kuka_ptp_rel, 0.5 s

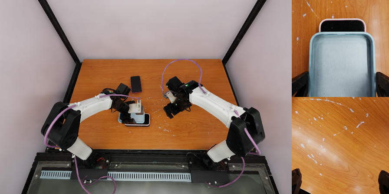R joints 33 90 69 -62 0 0, 249 -141 118, 10 7 -99, 56 -83 -1, 87. L joints -31 93 54 -38 25 58, 240 86 65, -2 -47 -88, -100 1 2, 75. Camera -115 2 857, 52 2 -85, 1 -100 -2

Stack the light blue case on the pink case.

R: GRIP(88.6)
L: PTP_REL {A1 -0.96, A2 0.62, A3 0.24, A4 0.89, A5 -0.25, A6 -1.05}
L: GRIP(64.0)
